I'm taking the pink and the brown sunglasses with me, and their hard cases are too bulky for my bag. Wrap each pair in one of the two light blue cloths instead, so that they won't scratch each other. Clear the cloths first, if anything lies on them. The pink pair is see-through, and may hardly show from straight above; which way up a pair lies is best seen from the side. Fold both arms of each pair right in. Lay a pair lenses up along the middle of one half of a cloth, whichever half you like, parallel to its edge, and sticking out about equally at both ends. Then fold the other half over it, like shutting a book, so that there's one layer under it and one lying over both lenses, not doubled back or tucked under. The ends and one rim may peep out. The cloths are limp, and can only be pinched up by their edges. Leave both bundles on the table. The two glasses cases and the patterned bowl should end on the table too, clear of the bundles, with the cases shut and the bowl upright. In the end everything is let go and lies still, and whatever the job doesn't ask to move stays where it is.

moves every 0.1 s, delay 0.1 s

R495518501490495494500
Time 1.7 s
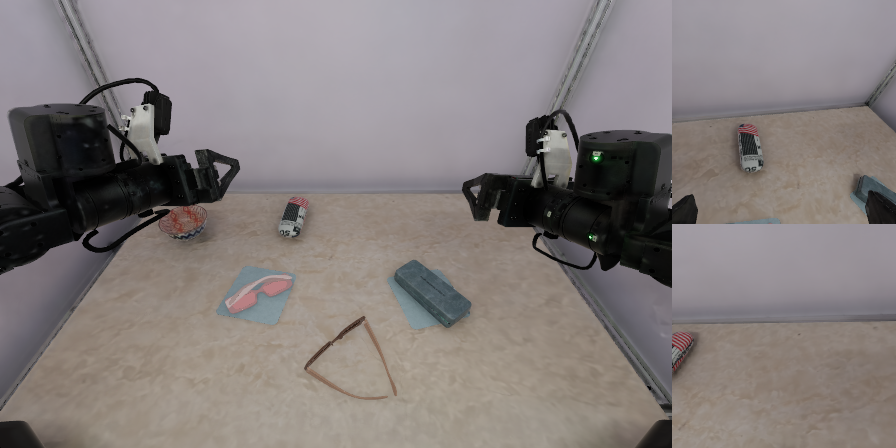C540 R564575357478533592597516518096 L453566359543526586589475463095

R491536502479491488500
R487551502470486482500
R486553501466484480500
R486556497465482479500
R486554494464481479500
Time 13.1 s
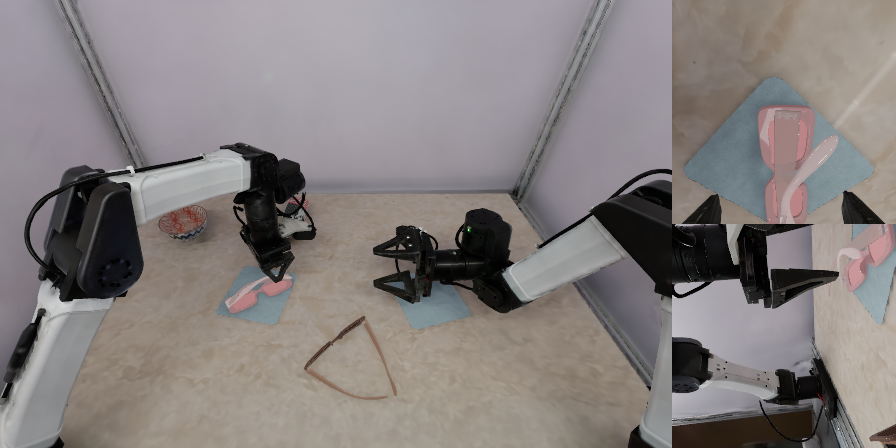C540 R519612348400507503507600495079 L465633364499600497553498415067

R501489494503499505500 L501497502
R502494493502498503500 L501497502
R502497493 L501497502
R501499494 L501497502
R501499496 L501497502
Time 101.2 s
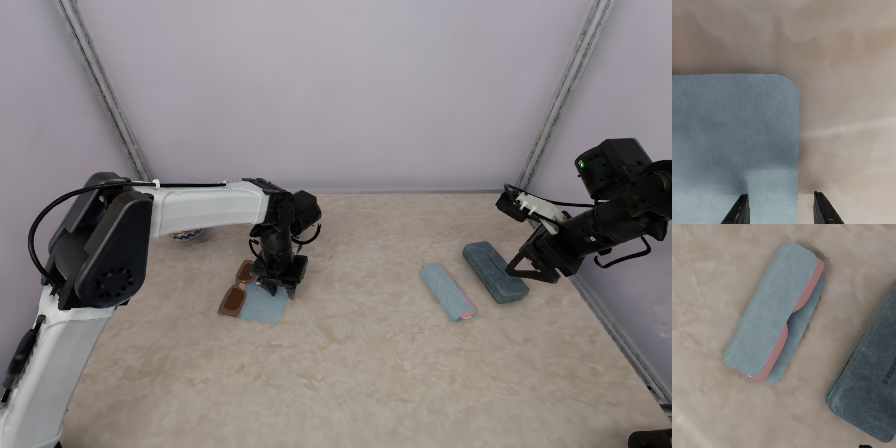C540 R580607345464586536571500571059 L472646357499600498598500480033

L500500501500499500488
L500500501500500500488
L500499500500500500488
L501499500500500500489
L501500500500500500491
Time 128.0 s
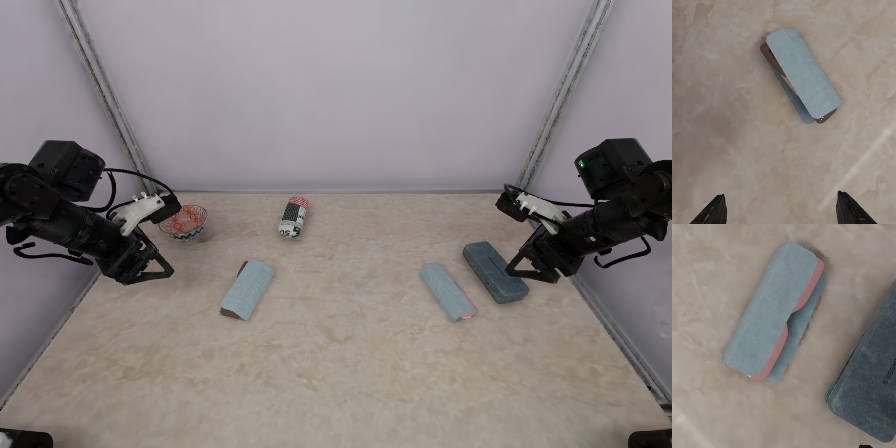C540 R580607345464586536571500571060 L424607346537586534569499427061

hold
hold
hold
hold
hold
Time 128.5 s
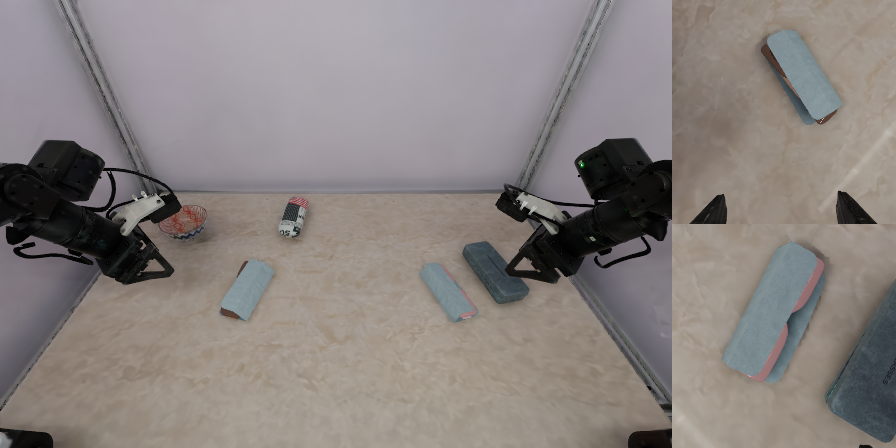C540 R580607345464586536571500571060 L424607346537586535569499427061

hold
hold
hold
hold
hold
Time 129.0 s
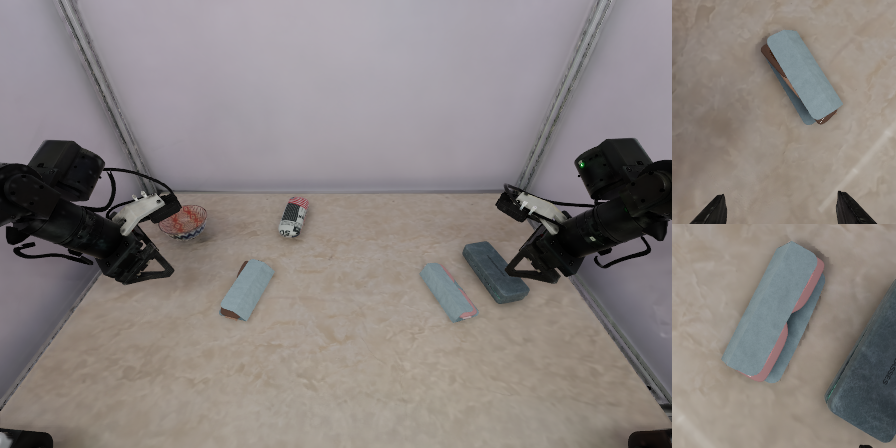C540 R580607345464586536571500571060 L424607346537586535569499427061

hold
hold
hold
hold
hold
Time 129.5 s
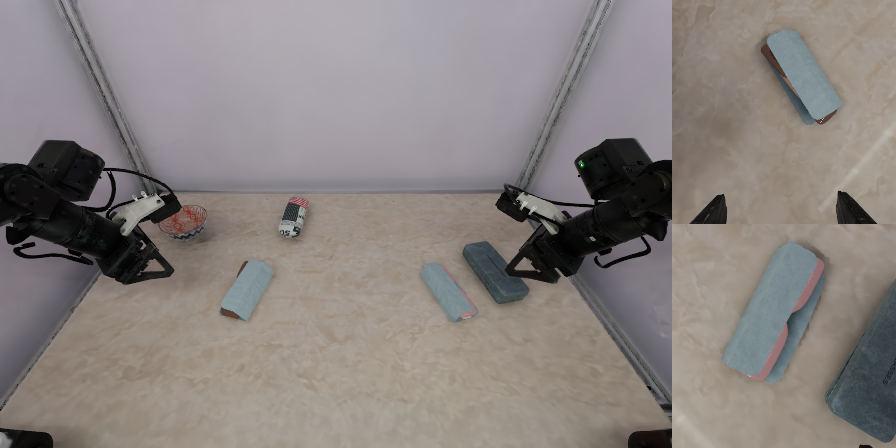C540 R580607345464586536571500571060 L424607346537586535569499427061

done
